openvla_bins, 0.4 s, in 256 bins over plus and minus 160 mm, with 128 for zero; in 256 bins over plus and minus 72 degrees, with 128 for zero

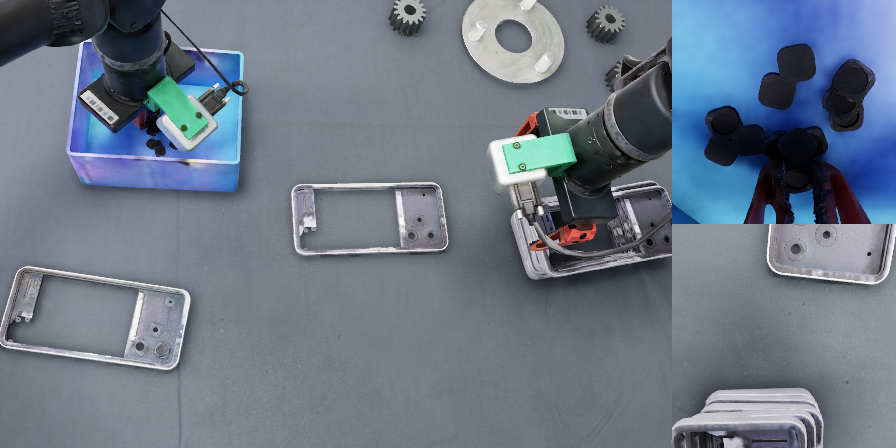R 195 -28 669, -35 33 88, -16 -94 29, 93. L -209 -119 736, -17 33 93, -64 68 -36, 9. Camera 696, 17 -33 -93

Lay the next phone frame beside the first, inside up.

203 134 137 128 127 125 255 128 128 128 128 128 128 0
